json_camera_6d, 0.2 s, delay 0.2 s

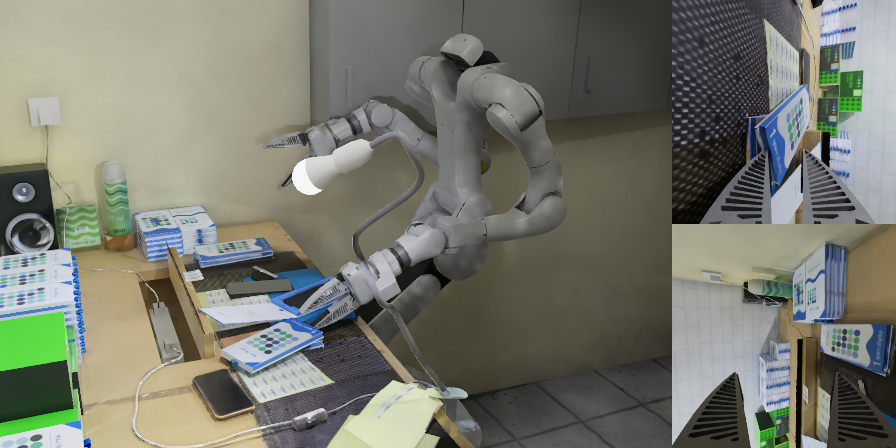R -171 -166 2067, -87 47 -17, 36 82 44, 119. L -59 213 1666, -82 53 -22, -38 -79 -49, 41. Camera 820, 0 -94 -34
{"right": {"position": [-0.171, -0.166, 2.067], "rotation": [-0.350, -0.322, 0.880, 0.360, 0.821, 0.444], "gripper": 0.119}, "left": {"position": [-0.059, 0.213, 1.666], "rotation": [0.431, 0.314, -0.846, -0.377, -0.789, -0.485], "gripper": 0.041}}

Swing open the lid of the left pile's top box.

{"right": {"position": [-0.171, -0.166, 2.067], "rotation": [-0.350, -0.322, 0.880, 0.360, 0.821, 0.444], "gripper": 0.119}, "left": {"position": [-0.060, 0.203, 1.659], "rotation": [0.431, 0.311, -0.847, -0.380, -0.789, -0.483], "gripper": 0.043}}
